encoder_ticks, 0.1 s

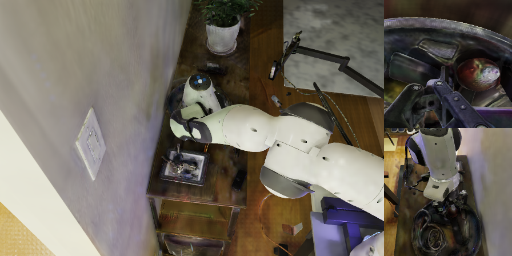R joints -10 70 -39 -76 44 152 17, 599 -526 30, 13 -34 -93, 96 26 4, 60. Camera 489 334 1046, 7 -62 -78, -99 -12 0
1935,2845,1604,1181,2549,3772,2240,60

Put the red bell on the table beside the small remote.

1927,2850,1614,1190,2549,3773,2246,19
